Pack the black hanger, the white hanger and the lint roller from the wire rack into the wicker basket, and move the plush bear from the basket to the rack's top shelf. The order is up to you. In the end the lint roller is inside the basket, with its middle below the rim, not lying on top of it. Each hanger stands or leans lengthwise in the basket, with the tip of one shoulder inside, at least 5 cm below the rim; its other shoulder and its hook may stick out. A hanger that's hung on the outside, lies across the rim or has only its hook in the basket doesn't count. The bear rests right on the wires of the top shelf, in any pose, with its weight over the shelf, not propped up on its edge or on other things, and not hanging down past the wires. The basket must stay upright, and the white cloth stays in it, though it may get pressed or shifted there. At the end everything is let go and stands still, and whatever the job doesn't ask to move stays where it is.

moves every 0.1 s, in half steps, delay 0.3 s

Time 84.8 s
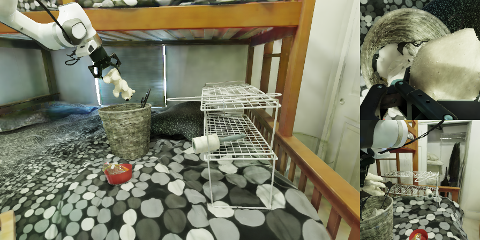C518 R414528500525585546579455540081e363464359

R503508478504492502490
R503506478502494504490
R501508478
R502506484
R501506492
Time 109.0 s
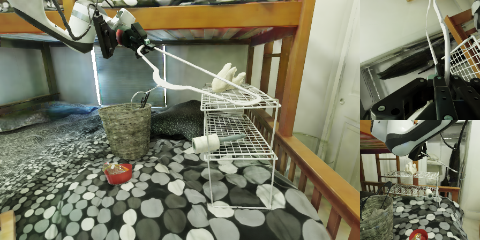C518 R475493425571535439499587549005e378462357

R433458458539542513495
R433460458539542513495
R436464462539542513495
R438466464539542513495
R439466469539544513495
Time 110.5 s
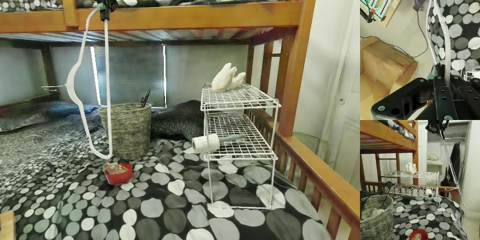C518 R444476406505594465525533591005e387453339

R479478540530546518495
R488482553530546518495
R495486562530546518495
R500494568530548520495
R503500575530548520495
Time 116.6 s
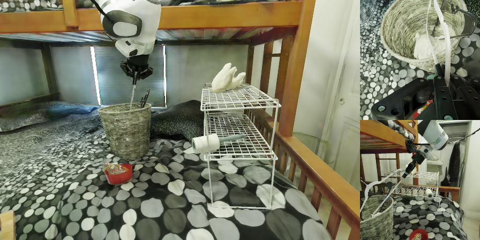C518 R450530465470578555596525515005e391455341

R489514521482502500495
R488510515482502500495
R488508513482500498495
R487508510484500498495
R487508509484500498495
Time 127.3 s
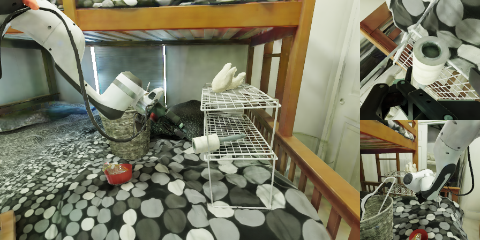C518 R508576426578556472485560578078e388476373

R558530501
R549528510
R541524515
R534522516
R532520516
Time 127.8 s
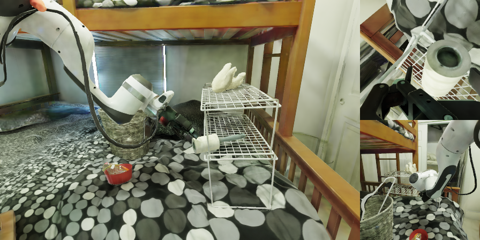C518 R517579421577557472485560579078e393478374

R533522514
R535522512
R535524512
R531522514
R524518515
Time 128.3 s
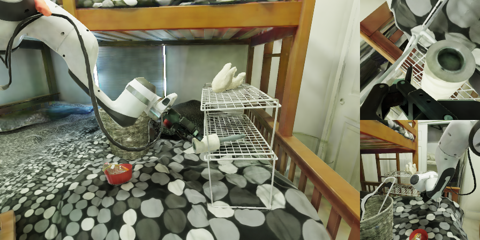C518 R520581420578556472485560579078e394480375

R520516517
R518514518
R518514518
R516514516
R514514514
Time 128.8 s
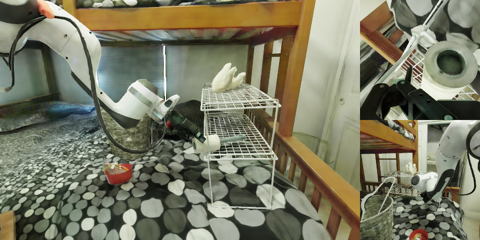C518 R522582420578556472485560578078e395481376

R511512509
R505506507
hold
hold
R498496498
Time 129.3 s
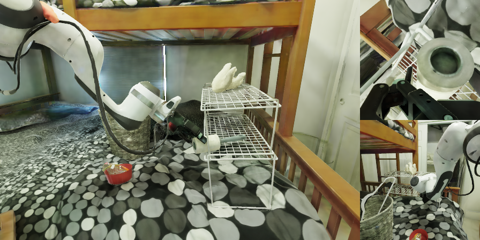C518 R524584422579555472485560578078e396484378

R497498496
R497498496
R497498496
R497498496
R497498496
R497498496
R497498496
R497498496
R497498496
R497498496
R497498496
R497498496
R497498496
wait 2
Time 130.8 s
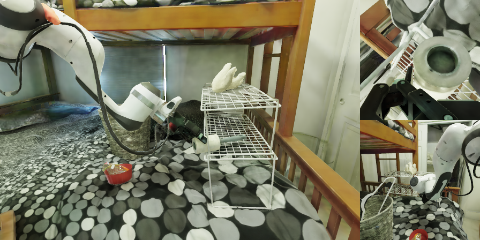C518 R524584422578556472485560579078e397484378

hold
hold
hold
R500498500500502498493
R500496498500502498493
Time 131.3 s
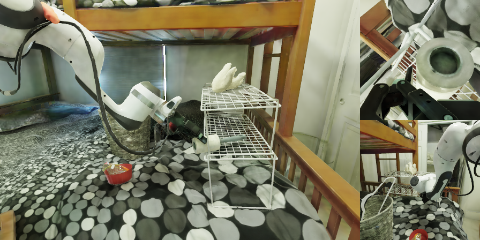C518 R524584421578556472485560579078e397484378

R500496496500502498460
R500496496500502498460
R500496496500502498460
R498500500500500500460
R500498500500500498460
R500498500500500498460
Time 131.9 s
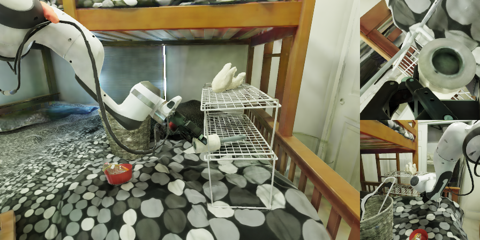C518 R524583421578556472485560579062e397484378

hold
hold
hold
hold
hold
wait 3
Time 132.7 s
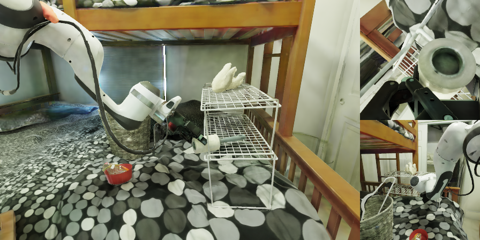C518 R524583421578556472486560579062e396484378

R479472506
R457442509
R422416515503502506490
R393398517507506513490
R373396521511510524490
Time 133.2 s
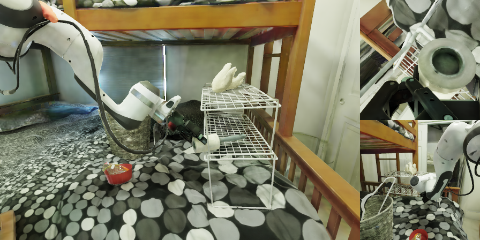C518 R523581422579555472486560579062e394481376

R360402522516514532490
R356414525519516541490
R354422529523516547490
R357426533524518549490
R363426538526518549490
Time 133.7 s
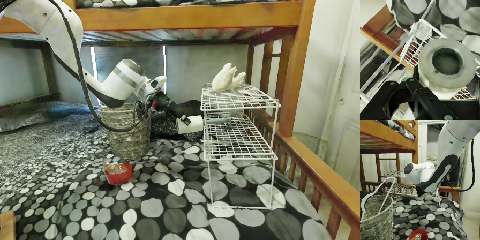C518 R503562429572563473487551585062e388469365

R370422545527518547490
R375420552527518545490
R379420556527520544490
R380420560529520544490
R384420565529520544490
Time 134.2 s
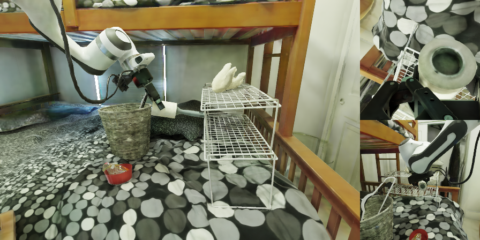C518 R478549436548585479488530595062e386459352

R386420565529522542490
R389420567529524542490
R391422570529526542490
R393424572529526542490
R397426572530528540490
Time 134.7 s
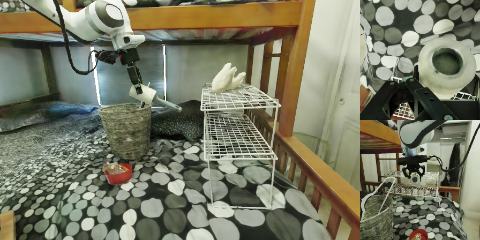C518 R457535446523597492497509600061e386456346

R405434569528526538490
R414440566526526535490
R431452554521520531490
R433454554521522531490
R430456560523524531490
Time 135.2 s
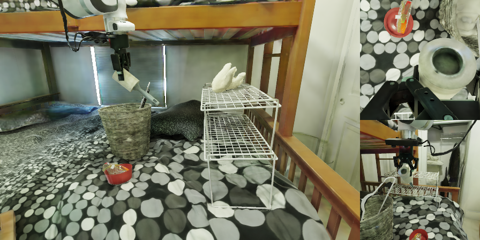C518 R439523458500600510514490599061e386455344

R441462553519520526490
R440462563523522529490
R437464571526526531490
R453472559521522525490
R453478559521524527490
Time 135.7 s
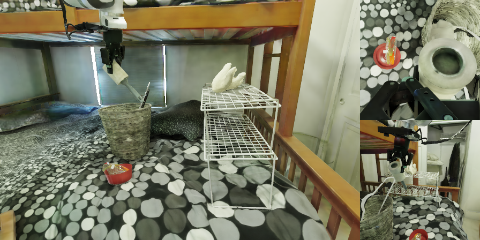C518 R427517466486597522529483594061e386455343

R448484564525528529490
R445492572526534535490
R443500572526538537490
R450514569524538537490
R456522561520536535490
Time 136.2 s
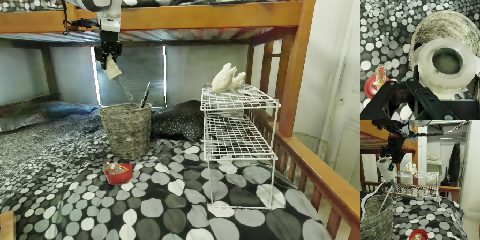C518 R419513477476589538547477585061e385454343

R466522548515530528490
R477522542511526524490
R484520536510522519490
R488518535508520515490
R490518533507516513490
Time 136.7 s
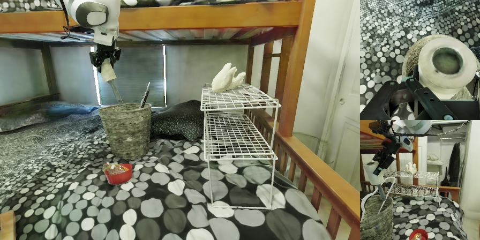C518 R412517486470580551565479573061e384454343

R490516533505514513490
R492514533505514511490
R494514534505514511490
R494514534505514511490
R494512532505510509490
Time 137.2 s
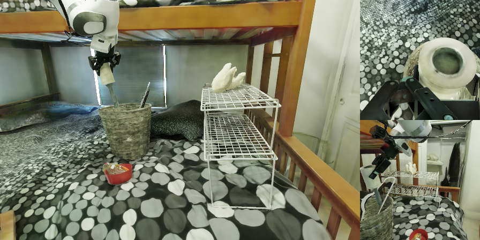C518 R410521489468577556574483566061e384455344

R497508528505508507490
R497502524505506505490
R497500522505506505490
R497498522504506502490
R498498520504504502490
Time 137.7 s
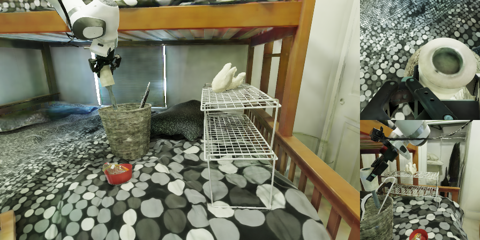C518 R409523491468576557576485563061e384455345

R498500518
R500502514
R503500510
R505498509
R505494507
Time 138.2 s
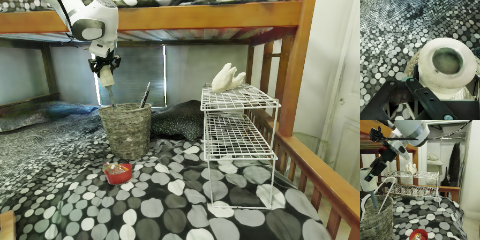C518 R408523492468574559578485561061e383455346

R503494504
R504496502
R500500500
hold
hold
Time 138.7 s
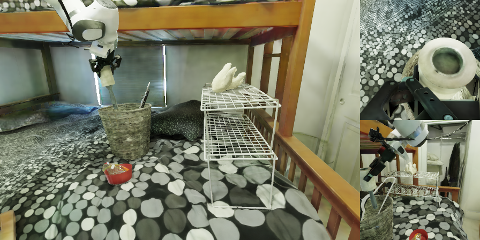C518 R409523493469574560578484560061e383456346

hold
hold
hold
hold
hold
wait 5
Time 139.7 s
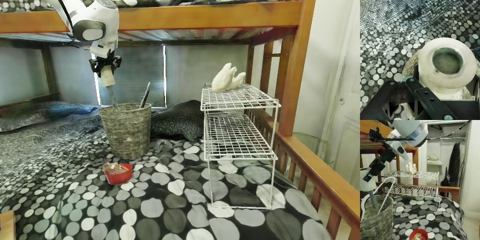C518 R409523494469574559578484561061e383456347

R498524514499510508490
R498548532496518514490
R499566542496524518490
R504582555494528515490
R509586563492528513490
R510586568490528513490
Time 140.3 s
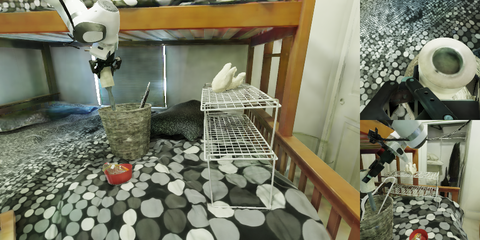C518 R408527495466573560581490557061e383458350

R512560554493522509490
R514558554493522507490
R516562554493520505490
R515572558491522505490
R514558548494518503490
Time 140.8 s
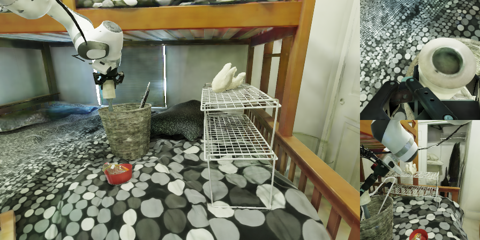C518 R407542503467574558588502547061e383464360

R517564546494516501490
R517570546492514501490
R516578548492514501490
R515562540494512499490
R514568536494510497490
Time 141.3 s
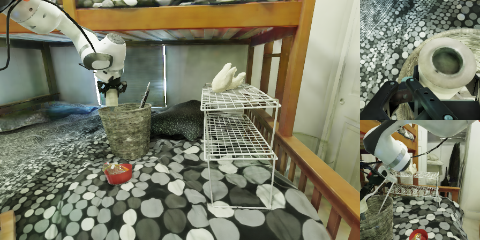C518 R408555509468577556591508540061e383471369

R514572534495508495490
R514576532495508495490
R513562528497508496490
R513558524499506494490
R512548520501506494490
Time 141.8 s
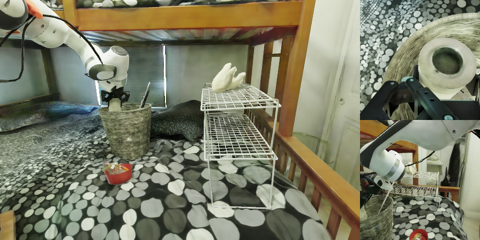C518 R410569513470580552592511537061e383479376

R512540518503506494490
R510534515502506496490
R510528513504504497490
R509522513505504495490
R509518513505502495490
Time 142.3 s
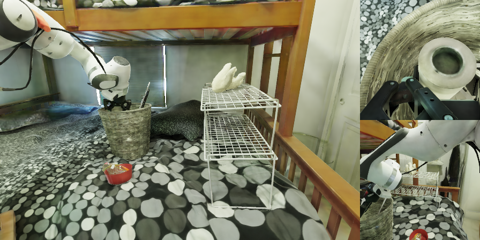C518 R410579514471582550593511536061e384484381

R507516513505502495490
R509516513505502495490
R509518511505502495490
R509514511507502495490
R509508511507502495490
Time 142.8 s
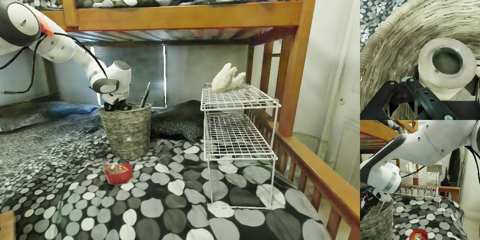C518 R411583514471582549593512535061e385486382

R507502511507502493490
R507498511505500493490
R505498511505500493490
R505498511505500495490
R505500507505502495490
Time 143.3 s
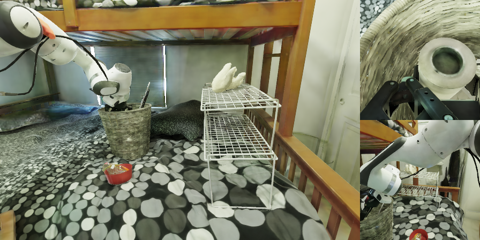C518 R411585514471582550593512534061e385487382

R503502504
hold
hold
hold
hold
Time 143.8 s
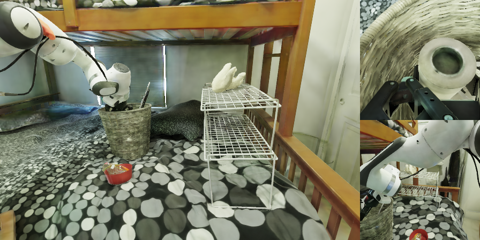C518 R412585515473581552594509534061e385488383

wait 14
R498496498500500500514
R498496498500500500514
R500494498500500500514
R500494496500500502508
R500496496
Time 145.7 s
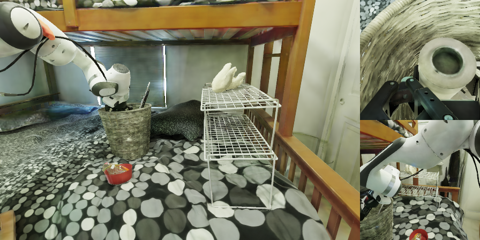C518 R412585515474581552594508534067e384488383

R501498494
R500460484
R499422476
R496388465
R490370452
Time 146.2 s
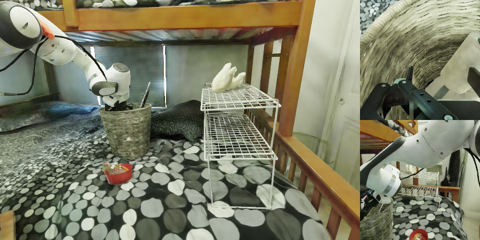C518 R412584516474581553594508534076e384485381

R480368435492498503500
R473372424492498503500
R466378415490498503509
R461384409490498503509
R457386404490498503511
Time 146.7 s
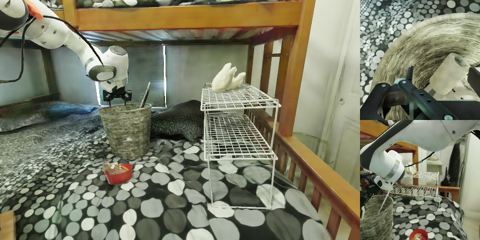C518 R412560512475580555594506534076e383475372

R457384402492498503500
R469422424492500503500
R481460443492500503500
R490494463490500503500
R499512478490500501500
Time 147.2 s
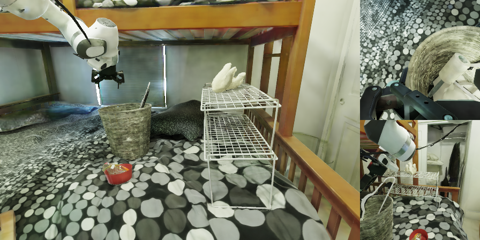C518 R406537500474579555594507535089e381462358

R499516488490500499500
R501510492490500499500
R500504496494500499500
hold
R502496504
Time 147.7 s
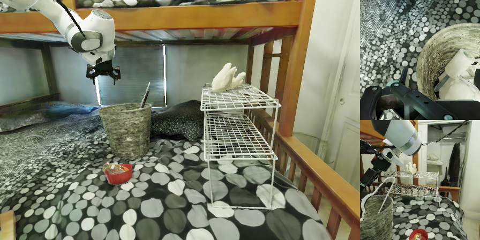C518 R405536495473581553593509535089e381459352

R502496504
R502494504
R501496506
R502498504
R502500504
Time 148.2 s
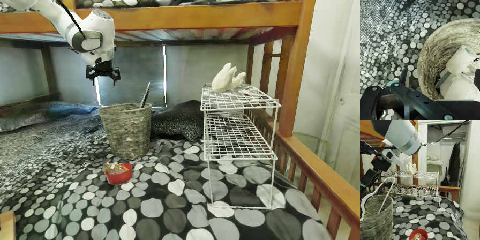C518 R405536495473581552594509534089e381459352

hold
hold
R502502502
R502502502
R502502502
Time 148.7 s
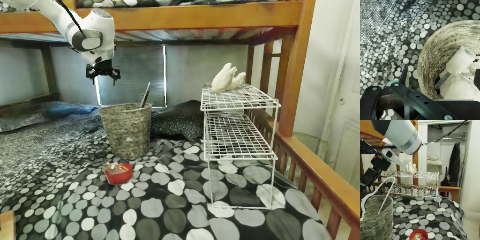C518 R405536495473581552593509534089e381459352

R502502502
hold
hold
hold
hold
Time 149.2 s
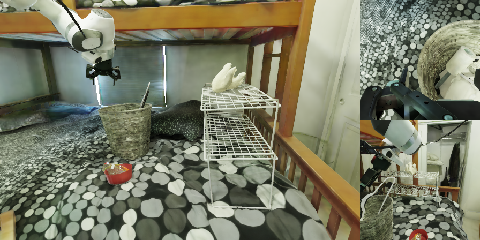C518 R405536495473581552593509534089e381459352

hold
hold
hold
hold
hold
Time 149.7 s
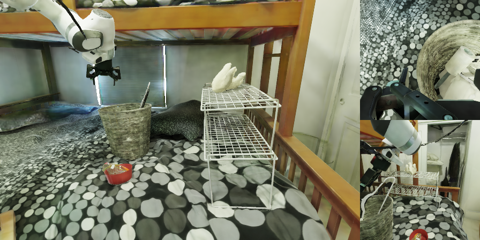C518 R405536495473581552594509534089e381459353

done
